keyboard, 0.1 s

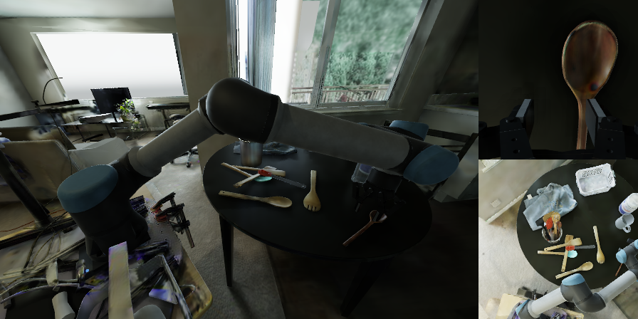R 430 411 383, -14 98 -13, 52 -4 -86, 42. Camera 444, -1 46 89, 100 3 0

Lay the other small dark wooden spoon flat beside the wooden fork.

> a5 r9 w28 q1 l3
